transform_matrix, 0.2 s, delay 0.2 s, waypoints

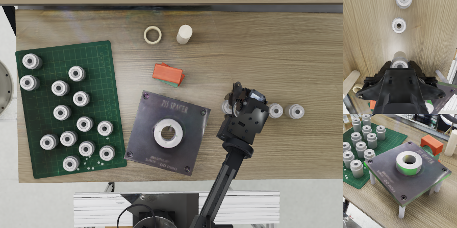R 287 -159 112, -1 2 -100, -100 3 1, 29. Camera 311 2 866, -5 -5 -100, -1 -100 5
matrix: -0.028 -1.000 -0.010 0.287 -0.999 0.028 0.015 -0.159 -0.015 0.010 -1.000 0.112; gripper: 0.029

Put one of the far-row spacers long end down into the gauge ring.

matrix: -0.005 -1.000 -0.007 0.268 -1.000 0.005 0.000 -0.109 0.000 0.007 -1.000 0.162; gripper: 0.000
